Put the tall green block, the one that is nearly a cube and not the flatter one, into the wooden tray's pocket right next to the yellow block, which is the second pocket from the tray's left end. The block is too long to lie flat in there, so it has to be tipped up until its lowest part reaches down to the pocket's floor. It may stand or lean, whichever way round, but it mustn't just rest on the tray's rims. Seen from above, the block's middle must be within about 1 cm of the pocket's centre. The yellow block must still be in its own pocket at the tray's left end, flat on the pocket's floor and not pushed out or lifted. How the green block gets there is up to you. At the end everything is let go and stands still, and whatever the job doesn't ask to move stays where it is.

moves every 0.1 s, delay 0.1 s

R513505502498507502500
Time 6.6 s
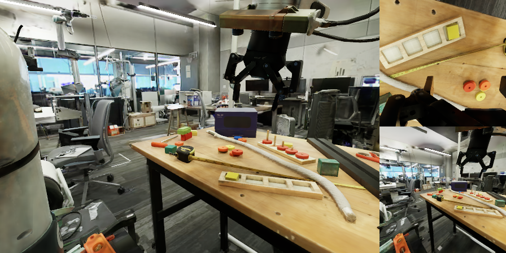C512 R535514356490597523422478558082e440415288

R526509505496515503500
R539514507494521504495
R549516509493525505495
R554518510492526506493
R556519511492527506500
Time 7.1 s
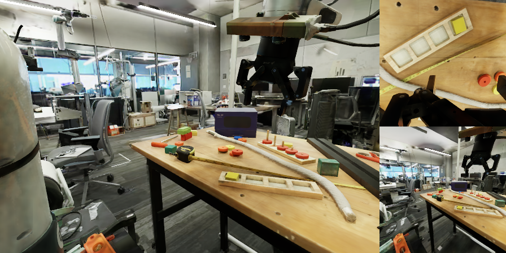C512 R542517358491598520435479573076e446415294

R557519511492527506500
R557518511493528506500
R556518511493528506496
R555517511493528507500
R554516510493527507494
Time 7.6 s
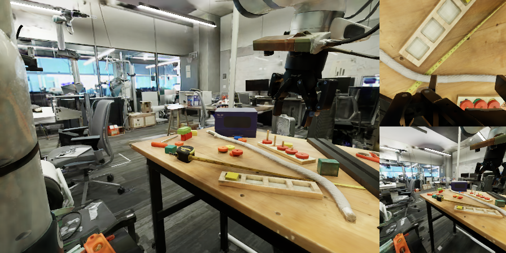C512 R560524361491599514464483592071e462418308

R553516510492527508500
R552517510492527508495
R550517510493527508500
R538513508495520506500
R534513507495518506500
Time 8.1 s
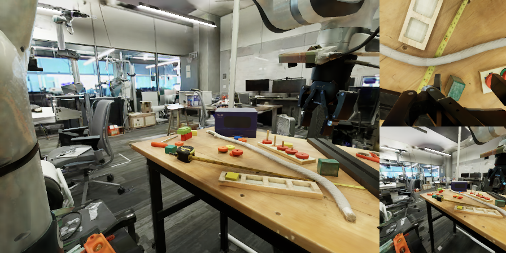C512 R577531364488599509496490599064e476425320

R529512506495516506500
R527510506496516505500
R523509505497513505500
R519510504497512504500
R514509503498510504500
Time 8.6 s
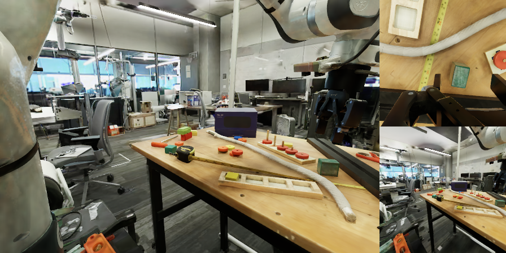C512 R586536366486599506514496599064e485433326

R511508502498509504500
R508507502498508504500
R508507502499508503500
R507506502499508503500
R507507502499508503500
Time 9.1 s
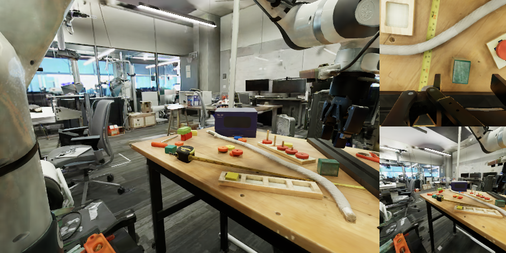C512 R589540366484599505523499597064e489437329

R505504501499506503500
R504502501500504503500
R503499501500503503500
R502498500500502502500
R501497500500502502500
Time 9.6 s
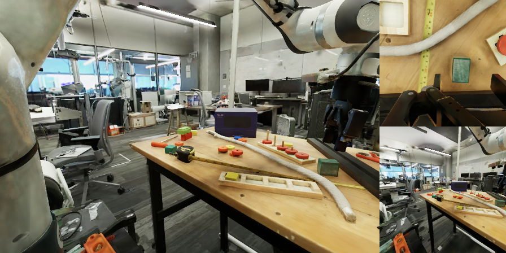C512 R590542366484599505527500596064e491439330

R501498500500502502500
R501498500
hold
hold
hold
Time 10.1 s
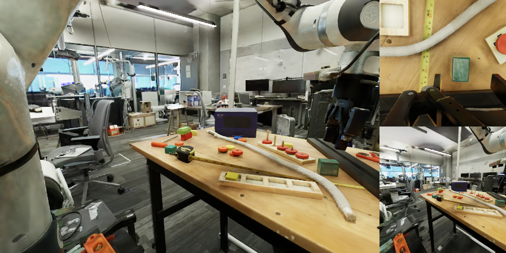C512 R591541366482598505528500596064e492440330

hold
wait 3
R498510501
R498519501500501500500
R497526501
R498524501
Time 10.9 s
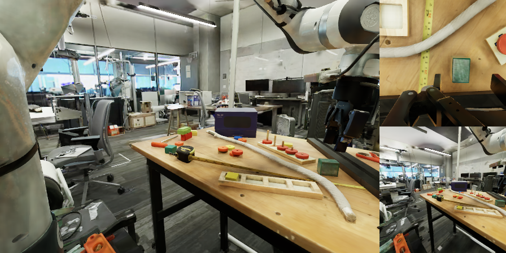C512 R590543366481598505529501596064e492441330

R499523501
R499519501
R499516501
R498514502
R498513502
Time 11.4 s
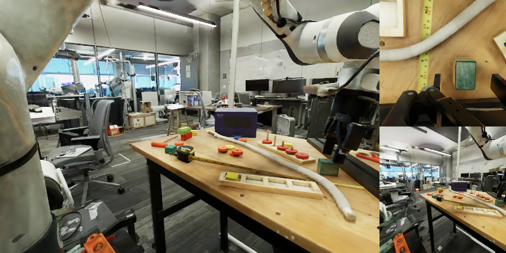C512 R590550366480598504530502595064e494444332

R498513502
R497512503
R497512503
R497510503
R497507503
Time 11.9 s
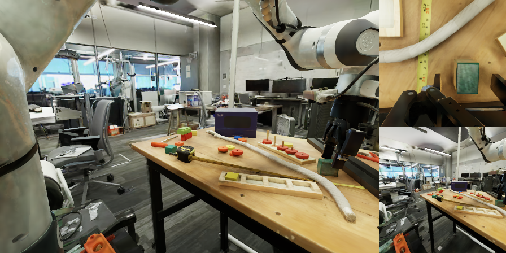C512 R590553366480598504531502595064e495445332

R498505502
R498504502502499498500
R498503502502499498460
R498503502502499498460
R497503501502499498460
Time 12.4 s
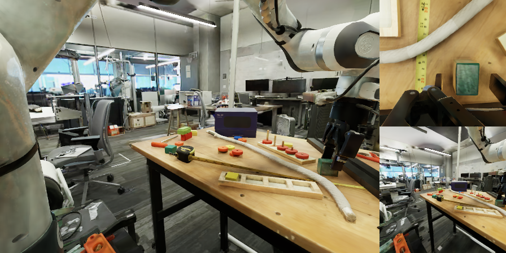C512 R590554366481598505531502595056e495445333

R496501501501499499460
R496498500501499499460
R497495500501499500468
R497495499501500500473
R498496499500500500473
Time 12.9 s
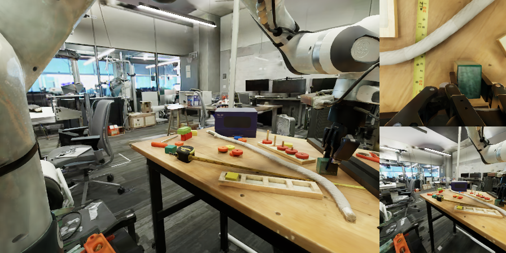C512 R590555367482598506530500595027e494444332

R499499499500500500473
R500500500
hold
R502502500
R502502500
R502501500
R502501500
R502501500
R502501500
R502501500
R502501500
R502501500
R502501500
R502501500
R502501500
R502501500
hold
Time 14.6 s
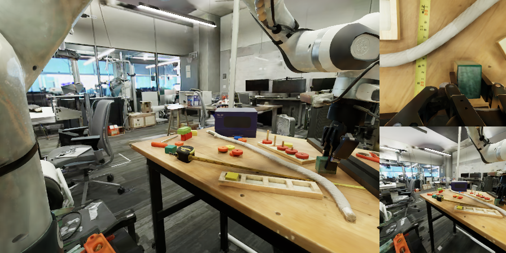C512 R589555367482598506530500595027e494443332

hold
hold
hold
hold
R500484499499500499490
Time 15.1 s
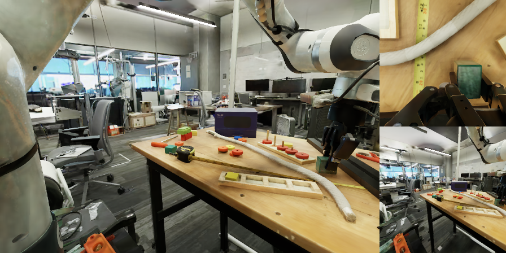C512 R590555367482598506530500595027e494443332

R500469499499500498490
R492449496498500494490
R481433494497501492490
R463440490496502491490
R446454488497502492490
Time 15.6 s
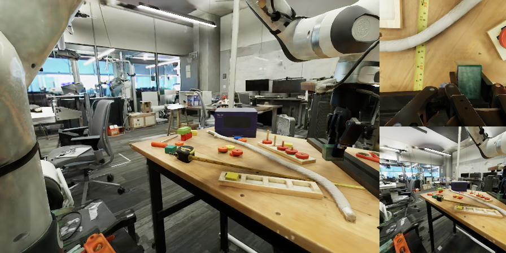C512 R592543367489599503528500596027e490439330

R436472486498502492490
R431488483498502493490
R429496481499502493490
R429500481499502492490
R443500484500501494490
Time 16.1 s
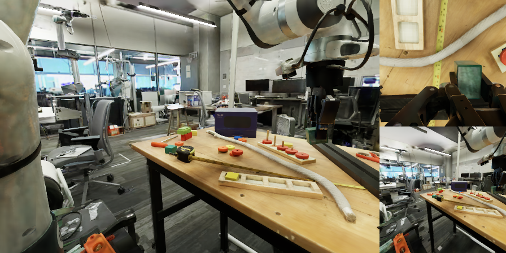C512 R577533364501600498529502596027e473425322

R443499485501501495490
R442498485501501494490
R439499484500501493490
R448499488501501495490
R445500489502501495490
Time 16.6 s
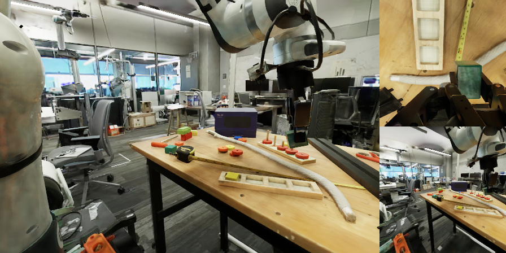C512 R562534359509599494530503595027e462418311

R444501489502501494490
R441503488501501492490
R449502491502501494490
R454509492502500495490
R462514492502501495490
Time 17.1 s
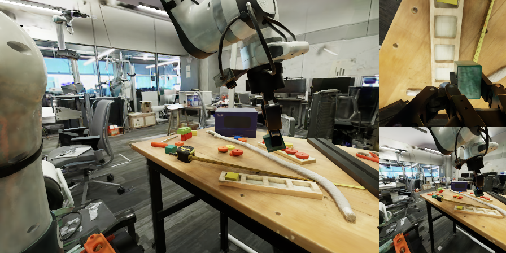C512 R548535356517598492530503595027e452415300

R467518491501501495490
R470519492501501496490
R475515493501501497490
R481512494
R486510495
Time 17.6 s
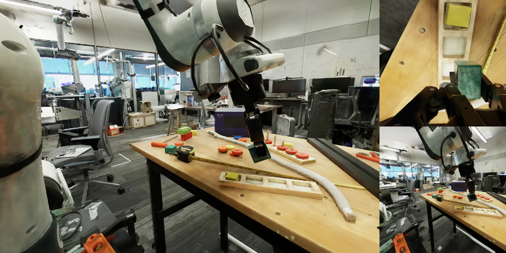C512 R540540355522597491530502595027e449414297

R488510495502501498490
R489510495
R490512496501501498490
R490513496
R491512497
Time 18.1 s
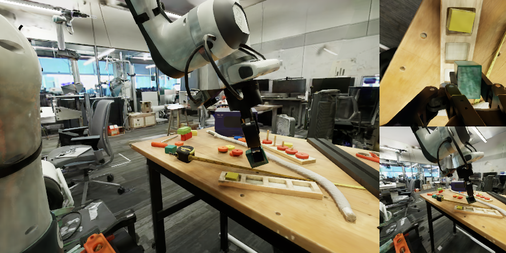C512 R539543354525597491530501595027e449414297

R491510497
R492507497
R493505497
R493504497
R493504497
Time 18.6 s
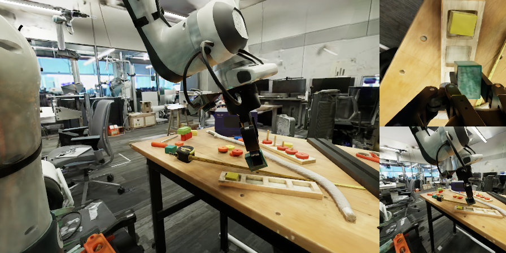C512 R539545354525596491530501595027e450414298

R493504497
R494502498
R496500499
R498498500
R499497500
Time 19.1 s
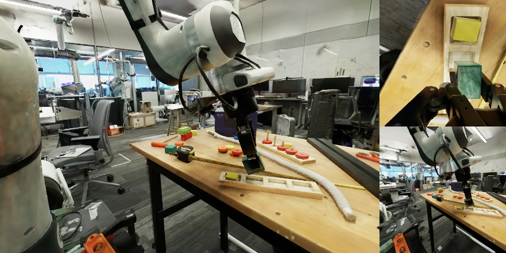C512 R537547354525597492531500595027e449414298

R500497500
R500497499
hold
hold
hold
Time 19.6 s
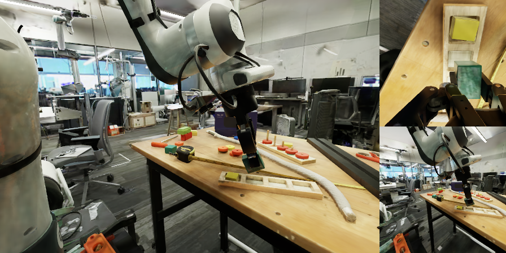C512 R537546354525596492531499595027e449414297

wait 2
R503501498
R506502497
R506502497
R506503498
R505505499
R504507500
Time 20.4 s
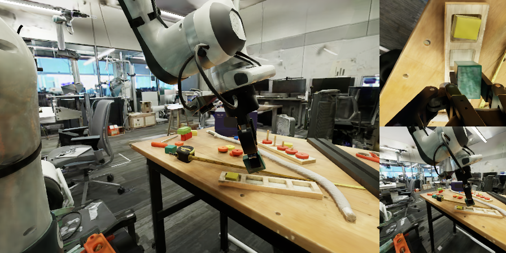C512 R537546353525596492532499595027e449414297

R504508500
R504509500
R504510501
R505511501
R505511502
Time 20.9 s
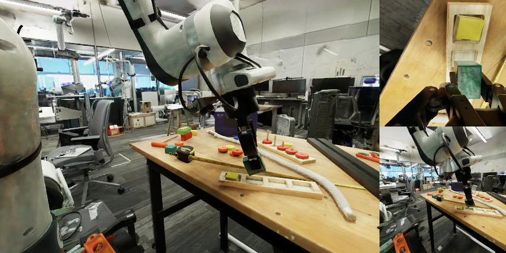C512 R537547353525596491531500595027e449414297

R505511502
R504511502
R504511502
R504511502
R504511502
